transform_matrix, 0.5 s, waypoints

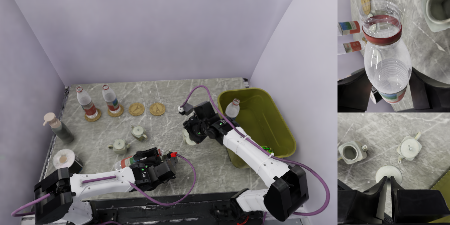R 282 -131 176, 43 40 -81, 67 -75 -1, 7. L 215 87 124, 79 2 -61, -57 -33 -75, 62. Camera -124 -5 955, 57 -4 -82, -6 -100 0
right matrix: 0.606 0.667 0.434 0.282 0.536 -0.745 0.396 -0.131 0.587 -0.008 -0.809 0.176; gripper: 0.007
left matrix: 0.219 -0.569 0.793 0.215 -0.943 -0.333 0.021 0.087 0.253 -0.752 -0.609 0.124; gripper: 0.062

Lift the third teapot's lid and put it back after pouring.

right matrix: 0.605 0.665 0.438 0.281 0.537 -0.747 0.393 -0.131 0.589 -0.003 -0.808 0.175; gripper: 0.000
left matrix: 0.170 -0.509 0.844 0.239 -0.715 -0.653 -0.250 0.056 0.679 -0.560 -0.475 0.154; gripper: 0.057
